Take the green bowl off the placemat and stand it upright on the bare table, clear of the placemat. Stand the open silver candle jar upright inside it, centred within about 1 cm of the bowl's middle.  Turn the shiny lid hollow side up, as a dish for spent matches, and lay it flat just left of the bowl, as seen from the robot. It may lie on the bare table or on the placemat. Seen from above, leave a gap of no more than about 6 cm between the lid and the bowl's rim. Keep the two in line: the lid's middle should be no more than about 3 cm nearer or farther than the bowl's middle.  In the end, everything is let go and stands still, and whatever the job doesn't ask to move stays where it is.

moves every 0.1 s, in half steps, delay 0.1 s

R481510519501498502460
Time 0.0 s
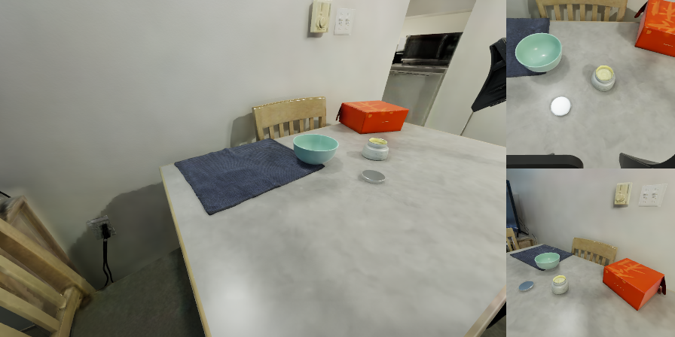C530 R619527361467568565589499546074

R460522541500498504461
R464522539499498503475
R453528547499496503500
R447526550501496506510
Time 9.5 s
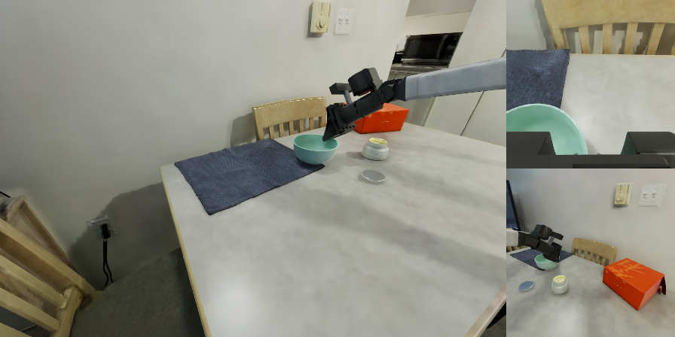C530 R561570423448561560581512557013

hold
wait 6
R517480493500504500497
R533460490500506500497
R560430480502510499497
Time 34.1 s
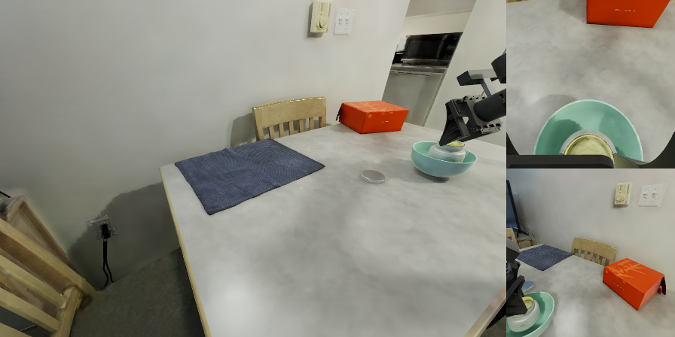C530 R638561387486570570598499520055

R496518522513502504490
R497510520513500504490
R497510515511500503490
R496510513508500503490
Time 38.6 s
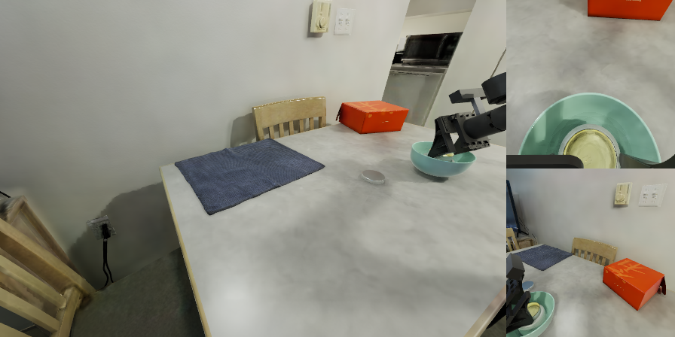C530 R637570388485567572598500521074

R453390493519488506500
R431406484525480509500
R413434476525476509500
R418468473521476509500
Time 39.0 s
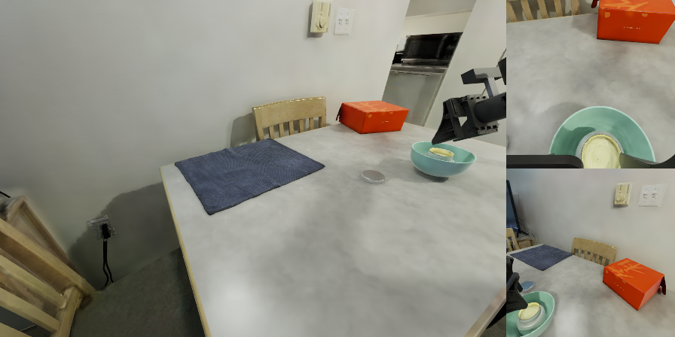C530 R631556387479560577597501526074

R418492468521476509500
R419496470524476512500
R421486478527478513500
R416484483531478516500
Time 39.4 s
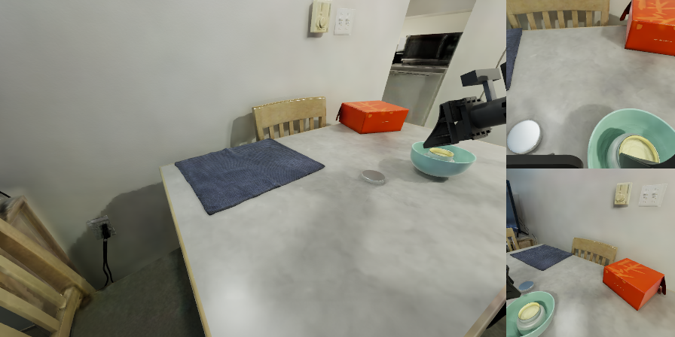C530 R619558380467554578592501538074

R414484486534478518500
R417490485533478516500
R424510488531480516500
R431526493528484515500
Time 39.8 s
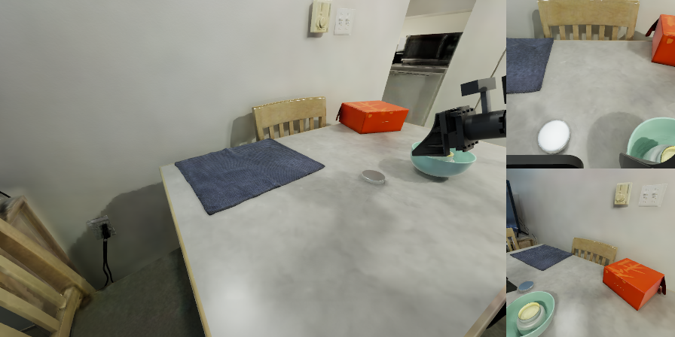C530 R607559375455543578587502550074

R438538494527486513500
R453522497523490510500
R462506504524492512500
R467494510524494512500
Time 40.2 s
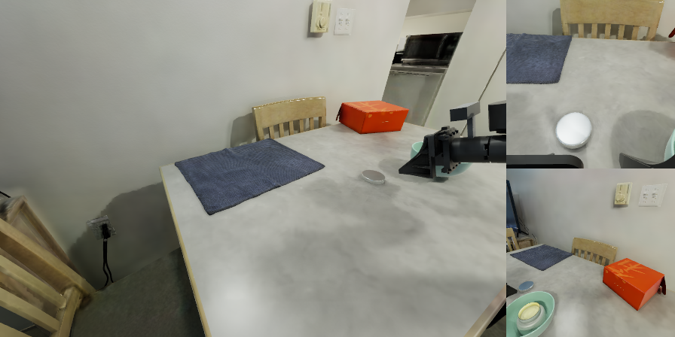C530 R600570371447537576582502557074

R471500509522496511500
R476510501515494508500
R479508499513496504500
R481504503513496504500
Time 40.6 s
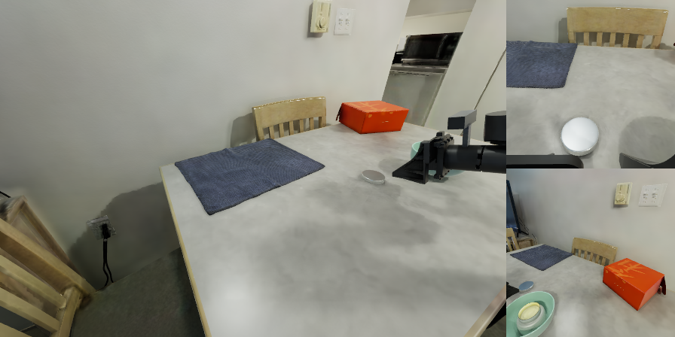C530 R596572372444531577581502558074

R482502500513496502500
R486506498511498503500
R487510498510498502500
R487510498510498502500
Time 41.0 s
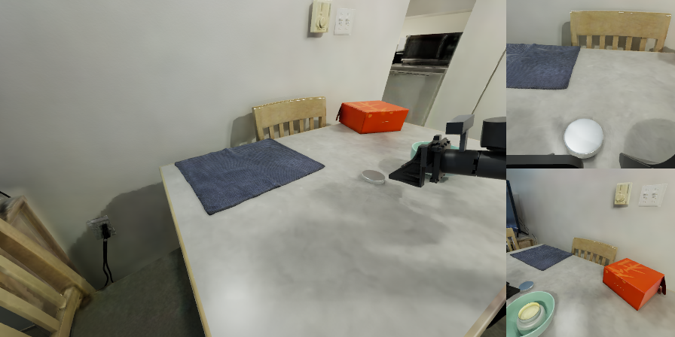C530 R594574372442527577580502560074

R491506500507498501500
R494498501507500501500
R494496501506500499500
R496498500
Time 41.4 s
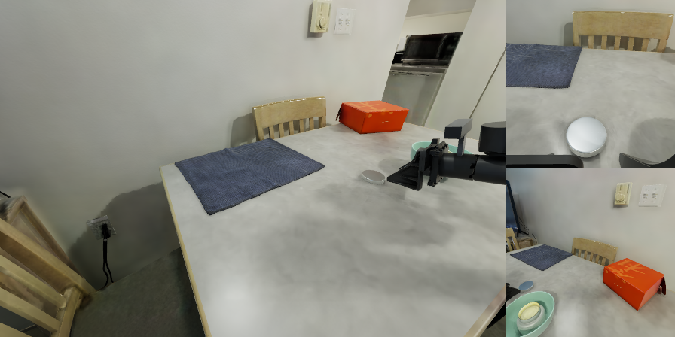C530 R594575371441526577580502560074

hold
hold
hold
hold
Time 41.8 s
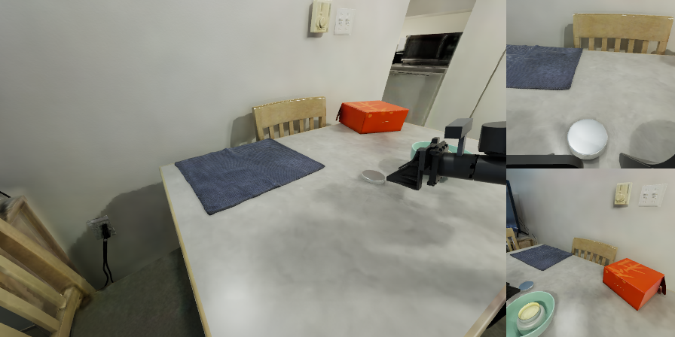C530 R593575371441525577580501560074

hold
hold
hold
hold
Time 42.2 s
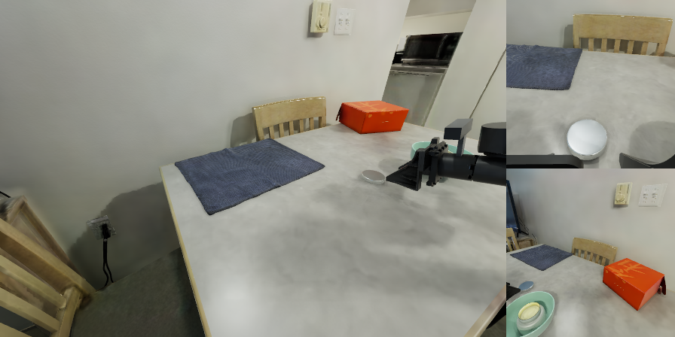C530 R593575371442524577580499560074

hold
R490512515505498504500
R480520526508498507500
R478516527507498505500
R474496536511500508500
R469474541515500512500
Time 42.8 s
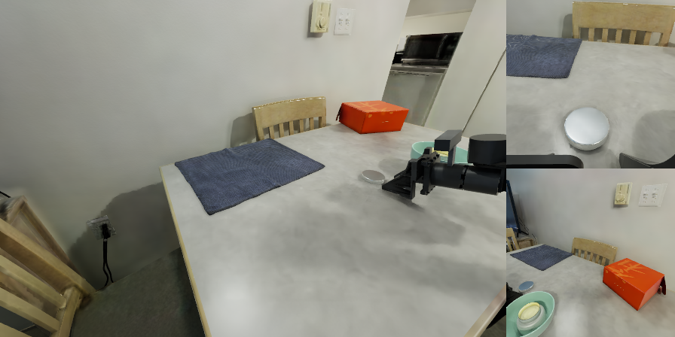C530 R592582372442527577580499560074

R468478542515500512500
R474490532509500509500
R483490523506500508500
R483488520505498506500
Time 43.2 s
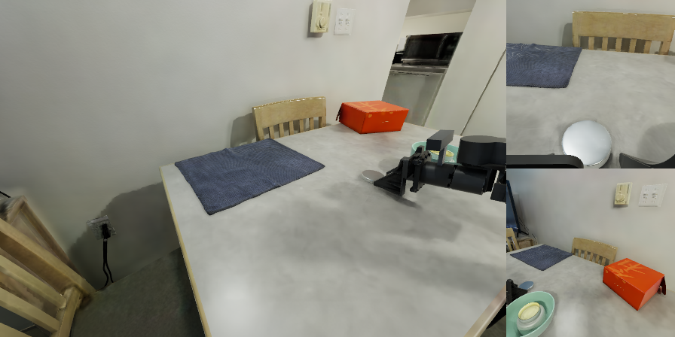C530 R589582377441521578580499560074

R483488523505498506500
R481492524505500504500
R482494525
R484496522
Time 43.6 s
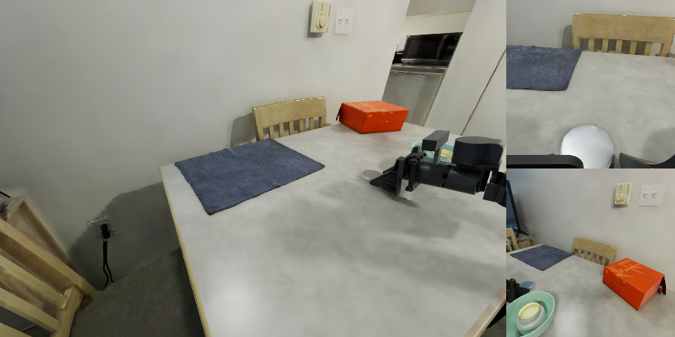C530 R588583379441520578580499560074

R488494515
R490492512
R491490509
R492490511
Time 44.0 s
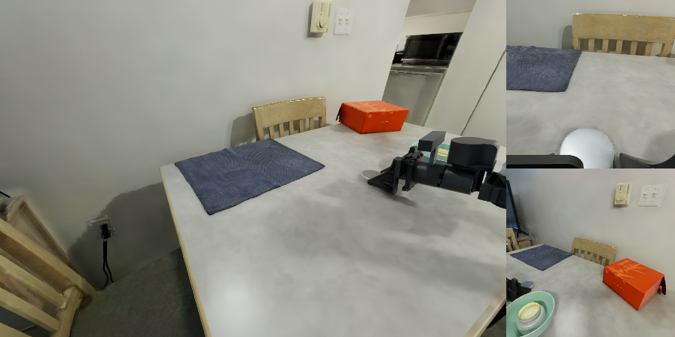C530 R587583380441519578580499560074

R492490511
R493492508
R497496504
hold
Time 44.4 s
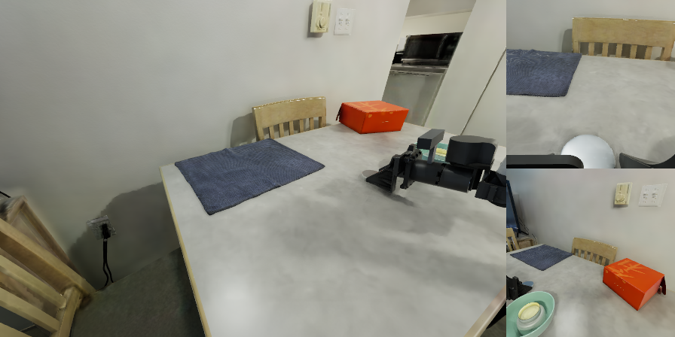C530 R586582381441517579580499560074

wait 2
R500502500498500501495
R500502500498500501495
R500502500500498500495
R500502500500498500495
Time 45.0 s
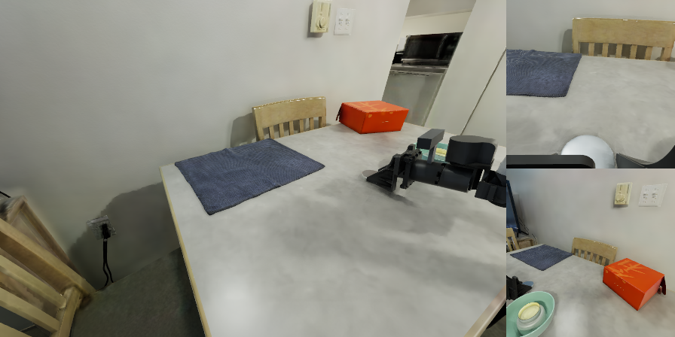C530 R586582381441517579580499560068

R500502500500500500495
R500502500500500500495
R500502500500500500495
R501502502500500500495
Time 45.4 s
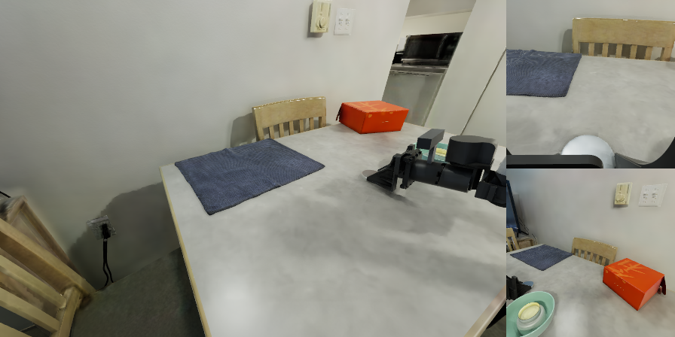C530 R586582381441517579580499560062

R500502500500500500509
hold
hold
hold
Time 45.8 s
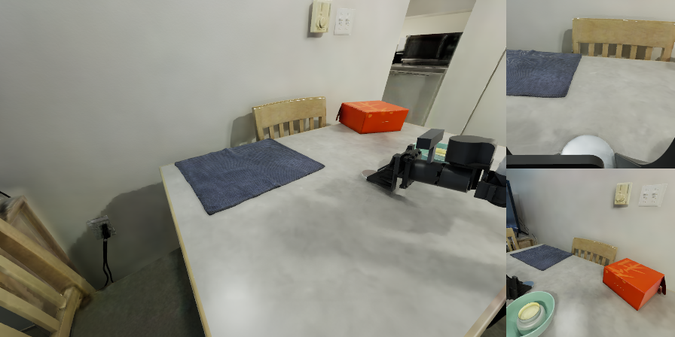C530 R586582381441517579580499560061

R508476498495494482500
R513448495490486467500
R519432492485478449500
R527426495485474438500
R533464490481470429500
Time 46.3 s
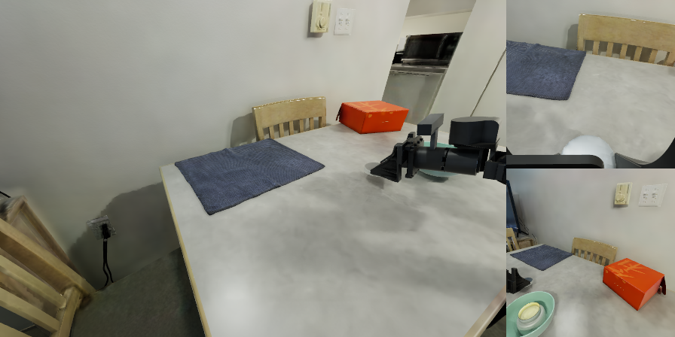C530 R586572382439526575576491565061

R545514474471468418500
R556552460464468413500
R564558455463468411500
R565542457469468415500
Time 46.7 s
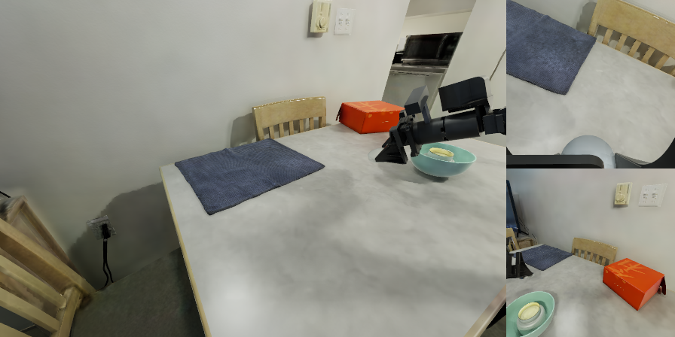C530 R588566384442550564561473575061

R562524463473468417500
R562522468475468418500
R565528468474470416500
R566530463473468415500
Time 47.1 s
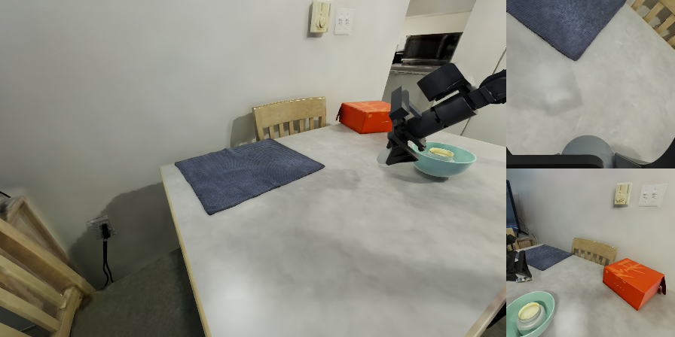C530 R594567383456574551538464585061

R565524461472468416500
R566514463474468416500
R566506467477468417500
R567502469478468419500
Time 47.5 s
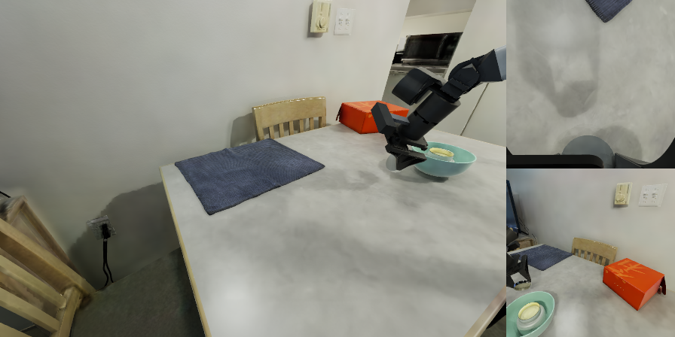C530 R599570380481591536512465593061

R567498472478468419500
R567496476478468419500
R567492481478466419500
R564498485479466421500
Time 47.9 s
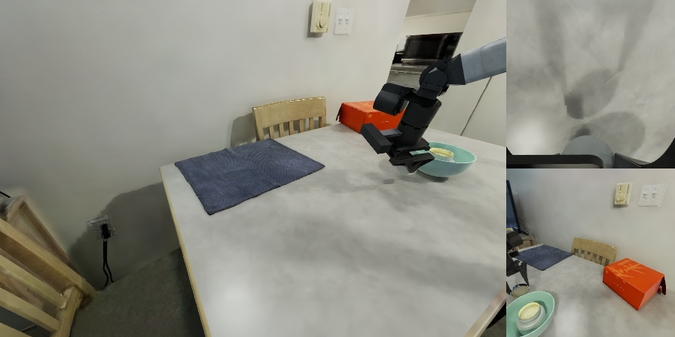C530 R606572378510596526487476596061

R562504488482466422500
R555514494483470430500
R545520499485472438500
R525520500492480459500
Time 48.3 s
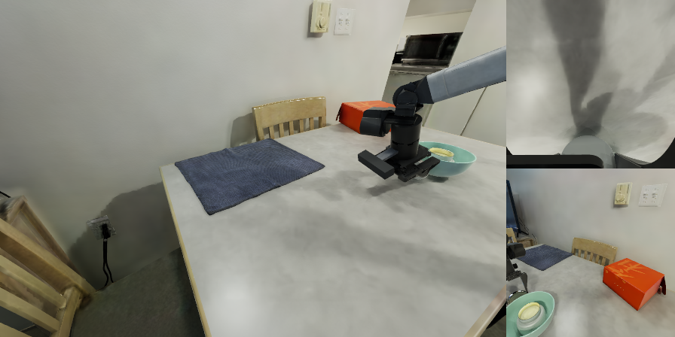C530 R613577376540590519468495594061

R505520502499486476500
R487526496498492492500
R476536492497496499500
R467540488495498507500
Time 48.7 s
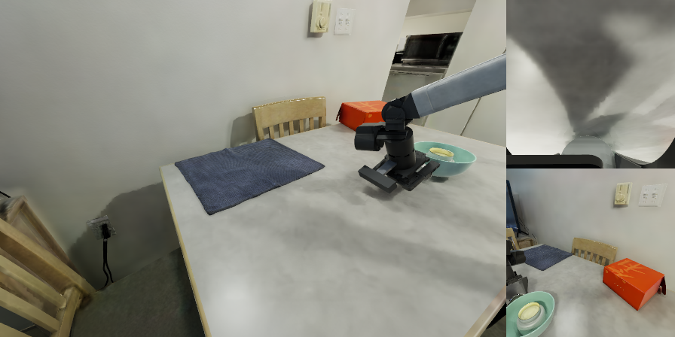C530 R615578377552583521461501592062

R459542483494500514500
R453540479491502523500
R448536478487502527500
R447530476486502530500
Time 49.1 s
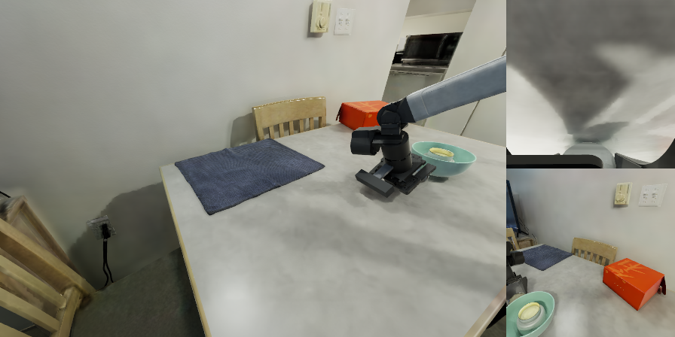C530 R612580376551584521459502591062

R448520478488502529500
R459516483491502523500
R468508487494500519500
R477504494497500515500
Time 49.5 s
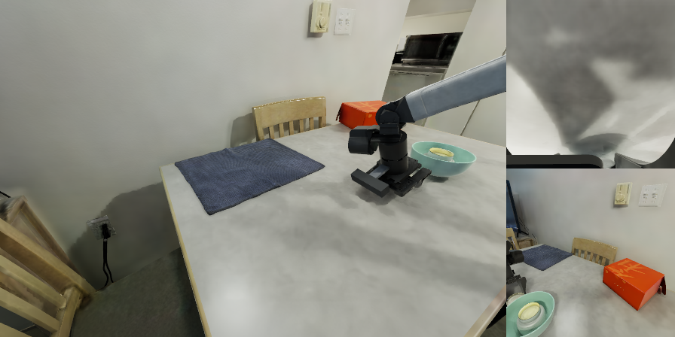C530 R608583373544589516460503592062

R480502497499500512500
R483500498500500509500
R485498497500500509500
R486498498499500507500
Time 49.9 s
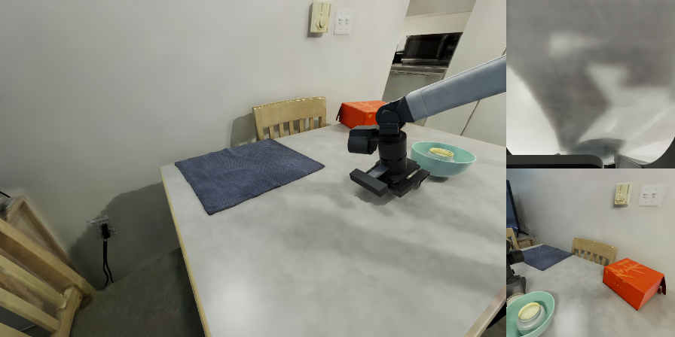C530 R606584373541590515460503592062

R487496498501500506500
R487496498501500506500
R488496499501500506500
R488496499
R491496500
R496496502
R502496504
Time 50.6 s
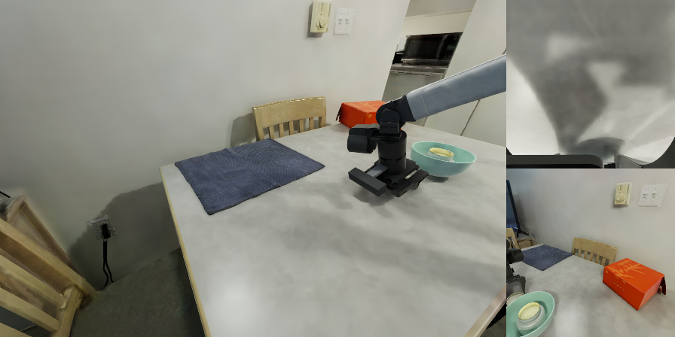C530 R605584372539591515461502592062

R502496504
R502496504
R504496503
R504496503
R504496503
R504496503
R504498503
R504498503
R504498503
R504498503
R504498503
R504498503499500498514
R503498501499500498512
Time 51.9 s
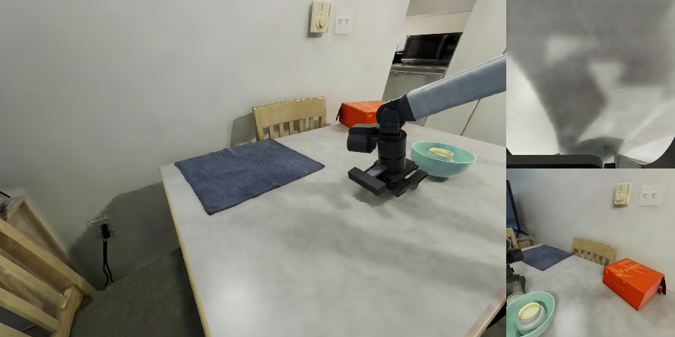C530 R604584372538591515460501592064

R503498501499500498508
R504498500
R506500499
R505500497
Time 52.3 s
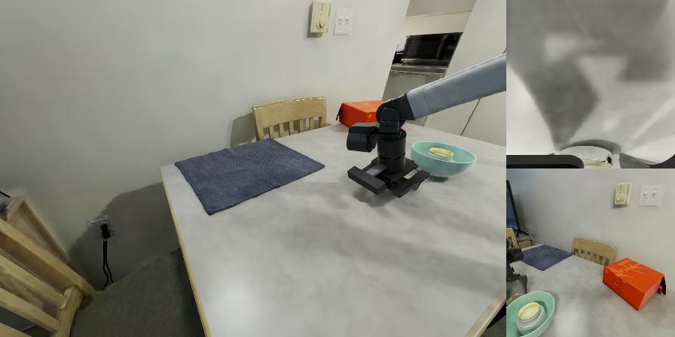C530 R604584373537592515460501592074

R504502498
R504502498
R504502498
R504478498
R504454498
R509418495
R515390490
R535374477500500504500
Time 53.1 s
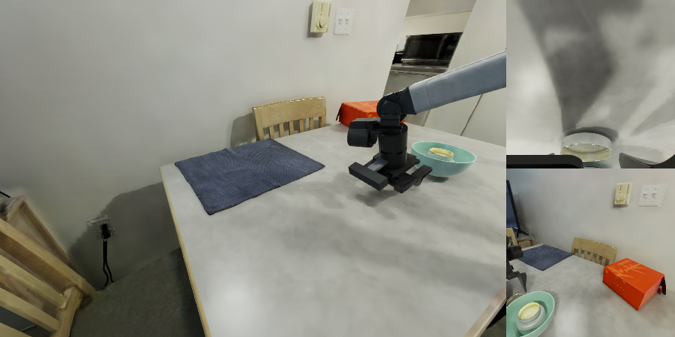C530 R604578372538591515460502592074

R554374465498500505500
R571388454496500505500
R582406446490502503500
R559450458488500499500
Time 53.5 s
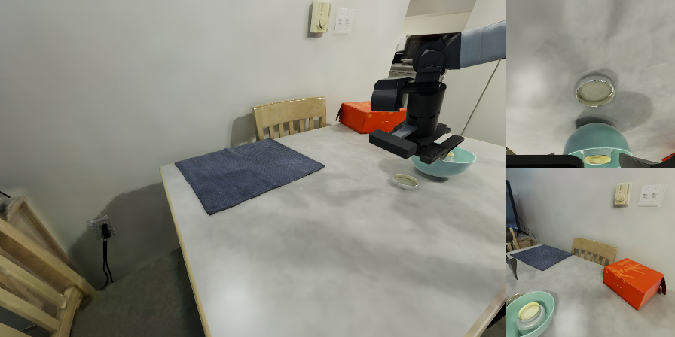C530 R610556369533593518460496591074

R534486473487500498500
R514512484489500497500
R507522487489500497500
R508522489491500496500
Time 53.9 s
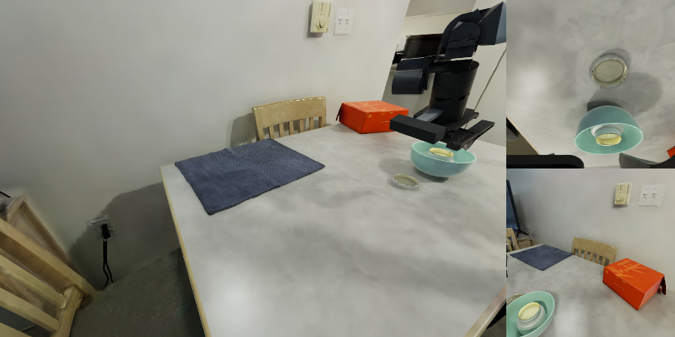C530 R615550365532593517460497592074

R508522489492500497500
R507518492494500497500
R503512496
R499506503
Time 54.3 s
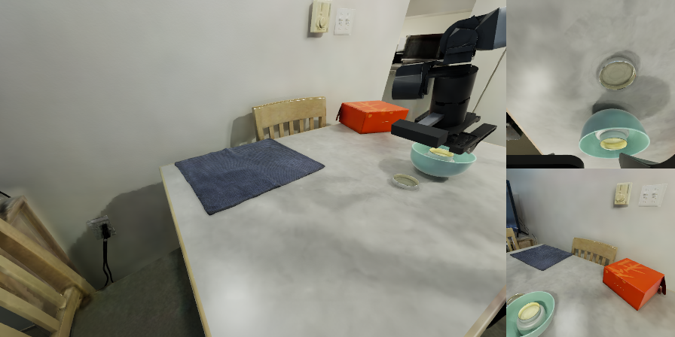C530 R616552364534593514460501591074

R499504503
R499504503
R499504503
R499504503
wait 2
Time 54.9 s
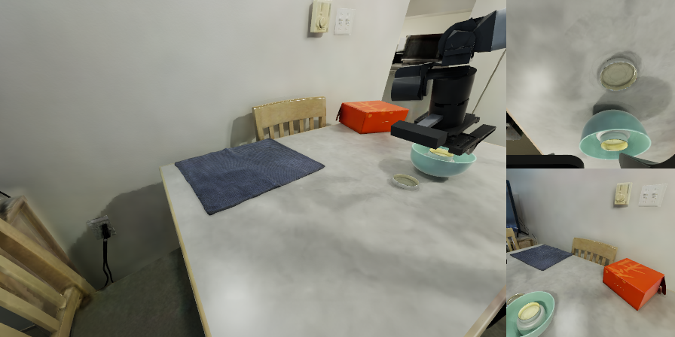C530 R617552364534593513460502592074

hold
hold
hold
hold
